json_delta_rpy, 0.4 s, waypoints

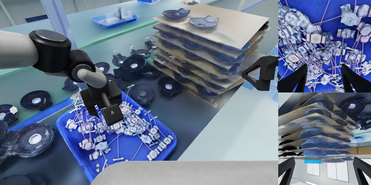R 324 -243 262, 77 4 -63, -3 100 4, 89. L 333 165 102, 0 0 -100, -49 87 0, 52. Base. Camera 64 60 466, 70 -1 -72, 0 -100 0

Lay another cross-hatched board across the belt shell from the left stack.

{"left": {"position": {"x": -3.8, "y": -21.0, "z": -11.3}, "rotation": {"roll": 0.4, "pitch": 0.1, "yaw": -8.2}, "grip": 0.59}}
